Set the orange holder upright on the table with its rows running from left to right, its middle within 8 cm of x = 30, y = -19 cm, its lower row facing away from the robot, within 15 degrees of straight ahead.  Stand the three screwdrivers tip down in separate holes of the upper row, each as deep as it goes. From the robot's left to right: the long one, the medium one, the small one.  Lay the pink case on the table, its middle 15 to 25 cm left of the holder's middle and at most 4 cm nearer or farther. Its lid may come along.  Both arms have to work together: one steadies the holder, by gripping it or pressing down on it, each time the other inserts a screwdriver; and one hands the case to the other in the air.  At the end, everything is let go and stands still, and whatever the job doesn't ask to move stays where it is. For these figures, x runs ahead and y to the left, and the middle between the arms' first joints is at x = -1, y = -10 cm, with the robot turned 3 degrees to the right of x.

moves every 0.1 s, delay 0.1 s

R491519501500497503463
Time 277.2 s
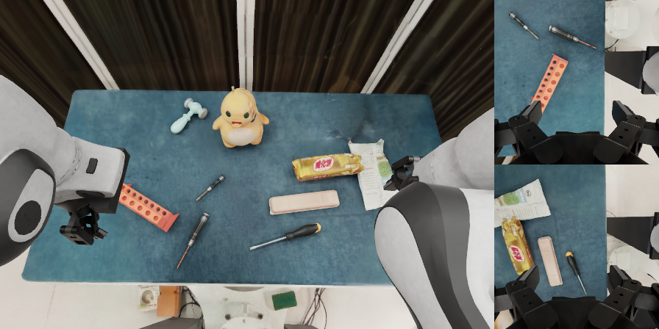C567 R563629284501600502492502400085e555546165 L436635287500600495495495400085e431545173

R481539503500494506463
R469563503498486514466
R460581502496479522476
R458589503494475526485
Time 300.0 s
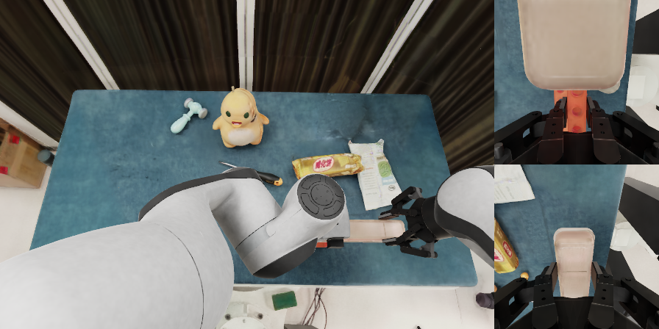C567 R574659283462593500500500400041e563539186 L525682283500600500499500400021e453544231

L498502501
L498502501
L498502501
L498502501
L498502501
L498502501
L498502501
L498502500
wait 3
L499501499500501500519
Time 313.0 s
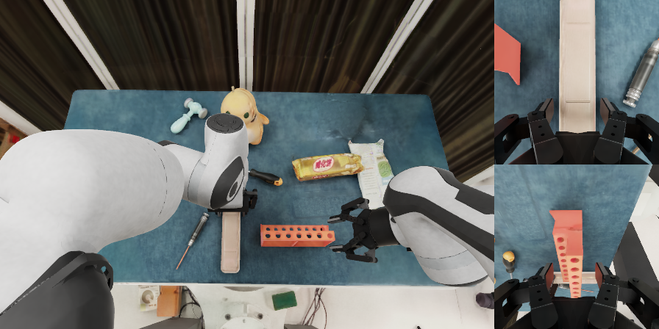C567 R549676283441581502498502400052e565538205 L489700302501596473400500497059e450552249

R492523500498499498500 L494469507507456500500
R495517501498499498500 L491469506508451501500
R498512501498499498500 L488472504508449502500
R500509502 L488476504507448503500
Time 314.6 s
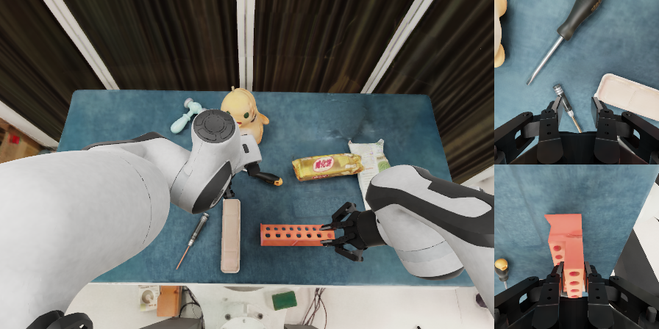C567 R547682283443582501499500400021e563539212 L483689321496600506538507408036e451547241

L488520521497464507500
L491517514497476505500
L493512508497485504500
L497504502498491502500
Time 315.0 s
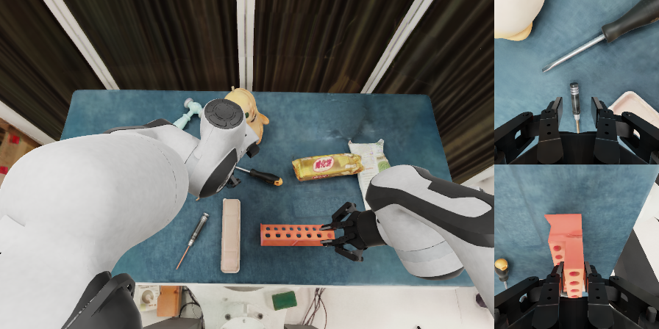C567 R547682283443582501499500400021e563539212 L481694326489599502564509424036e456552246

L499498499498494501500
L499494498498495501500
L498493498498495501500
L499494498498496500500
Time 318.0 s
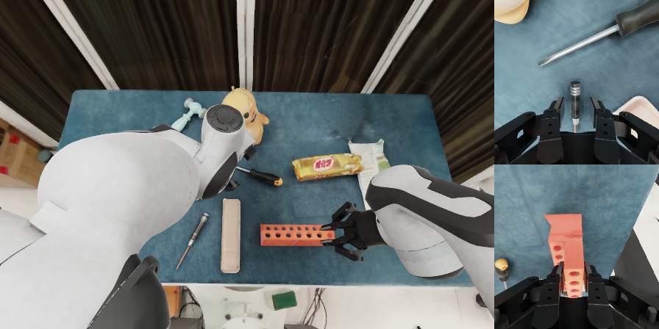C567 R547682283443582501499500400021e563539212 L479700325487599500569509428027e459555249

L502507505500501500478
L501505505500501500487
L501505504500500500489
L501505504500500500489
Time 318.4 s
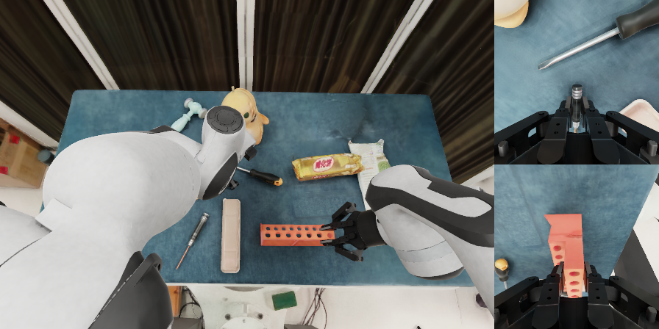C567 R547682283443582501499500400021e563539212 L479701326488599500569509428011e459555250

L501505503500500500489
L500505502
L500505501
L500505501
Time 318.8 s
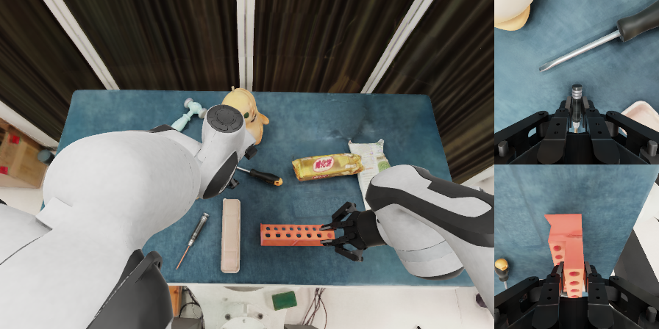C567 R547682283443582501499500400021e563539212 L479701326488599500569509428011e459555250

L500505501
L500505501
L500505501
L500505501
L500505501
L500505501
L500505501
L500505501
L500505501
L504489498502506498490
L509474494504512495490
L518460486508523488490
L523447476511532481490
L521445468510533478490
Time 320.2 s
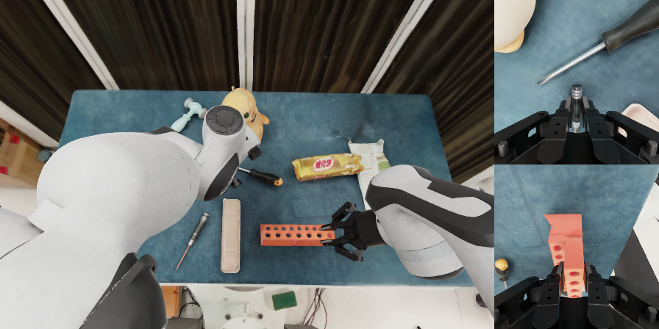C567 R547682283443582501499500400021e563539212 L484698328495600506558508419011e457554248

L511450467509528481490
L505457469508525483490
L503465472508522486490
L506469473506522485490
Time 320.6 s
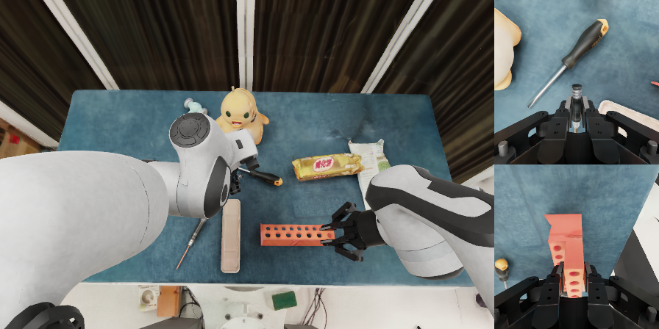C567 R547682283443582501499500400021e563539212 L491687322520597512535504406011e448547241

L508472475506520485490
L513469472505523481490
L512472474503520483490
L521464469503519474490
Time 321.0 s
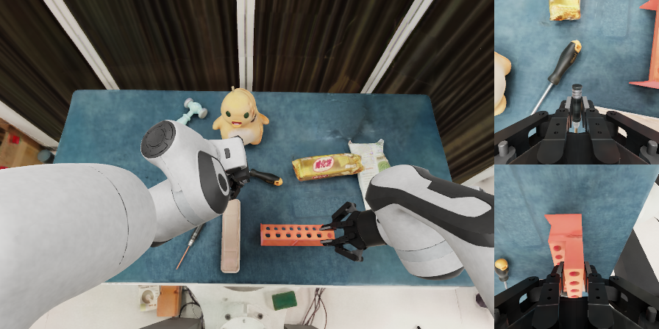C567 R547682283443582501499500400021e563539212 L495681317539591511516505401011e445544236

L529456465502518465490
L538449459502514457490
L540445456502510453490
L543445451501506451490
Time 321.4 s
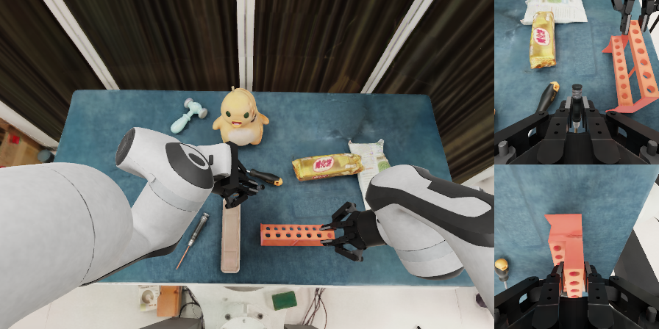C567 R547682283443582501499500400021e563539212 L505672310570572503503502400011e442542232

L545445447500504450490
L547448445500502454490
L548451445500501458490
L544462451500501470490
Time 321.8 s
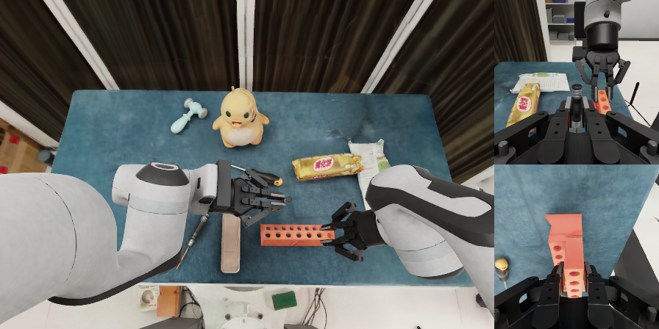C567 R547682283443582501499500400021e563539212 L522656295597524501501500400011e440542232

L542472455500502481490
L532486466500502490490
L523494475501502495490
L514501483501502497490
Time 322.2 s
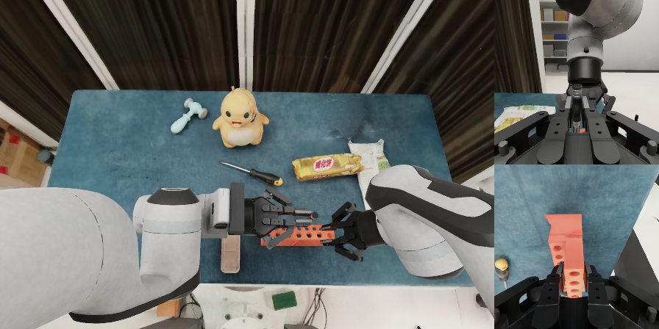C567 R547682283443582501499500400021e563539212 L532652287599511501501499400011e442543233

L508507488
L505506490
L504502491
L504497492500502498490
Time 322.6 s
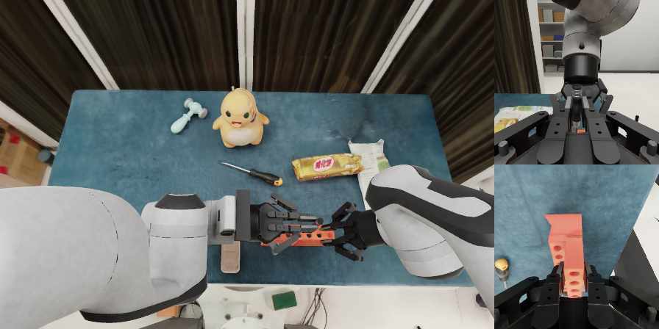C567 R547682283443582501499500400021e563539212 L534655285599510501501500400011e443543235

L504494493500502498490
L504492493500502498490
L504492493500502498490
L503493493500502498490
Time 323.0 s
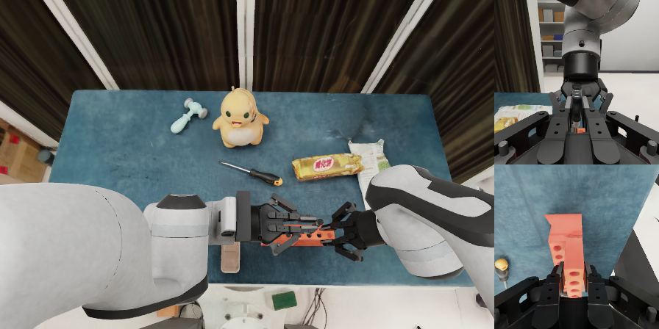C567 R547682283443582501499500400021e563539212 L535656285600510501501500400011e444544236

L501494494
L499495497
L498497498
L497497499
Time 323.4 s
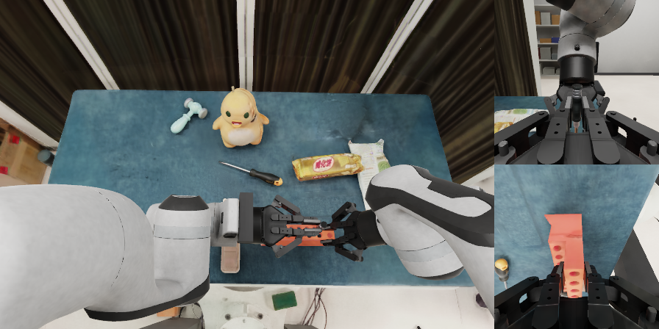C567 R547682283443582501499500400021e563539212 L536655283600508499499500400011e444544236

L497498499
L497498499
L497499498
L498500497
